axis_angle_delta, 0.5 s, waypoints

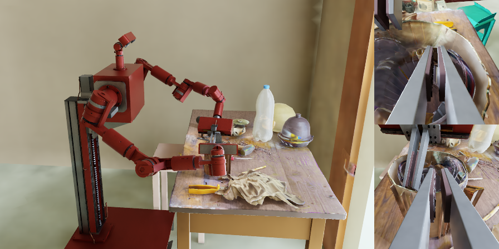R 503 -202 154, 0 94 -33, 100 0 2, 5. L 466 -166 125, -11 -82 -56, -99 13 1, 4. Camera 529 -1772 832, -10 93 -34, 99 11 0

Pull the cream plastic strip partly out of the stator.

right gripper: 0.5
left position: 0.0 -0.1 2.1; rotation: 0.99 0.02 0.17 0.5; gripper: 0.0
